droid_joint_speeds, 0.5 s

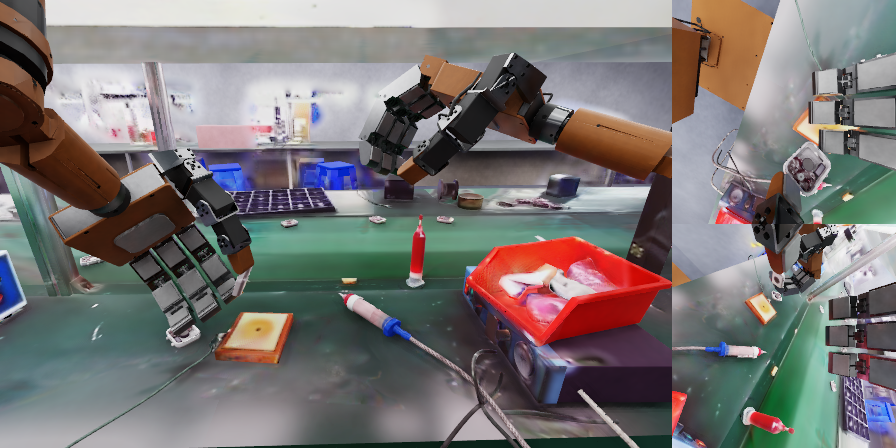R joints 39 52 -7 -98 18 18 120, 514 -91 280, -23 47 -85, -97 -3 24, 69, tips -134 -46 136, -172 -125 132, -147 -153 129, -123 -179 116. L joints -86 81 -150 101 -121 -73 66, 457 146 142, -41 -74 -53, 10 54 -83, 45, tips -132 57 131, -147 119 127, -112 136 127, -88 161 116. Torso joints 205. Base. Camera 72 1 364, 94 0 -35, 0 -100 0

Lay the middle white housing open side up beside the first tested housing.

[0.00, 0.00, 0.00, 0.00, 0.00, 0.00, 0.00, 0.40, 0.000, 0.000, 0.000, 0.000, 0.000, 0.000, 0.000, 0.000, 0.000, 0.000, 0.000, 0.000, -0.01, 0.05, 0.00, 0.01, 0.09, -0.04, 0.12, 0.64, 0.000, 0.000, 0.000, 0.000, 0.000, 0.000, 0.000, 0.000, 0.000, 0.000, 0.000, 0.000, 0.000, 0.000, 0.000, 0.000]
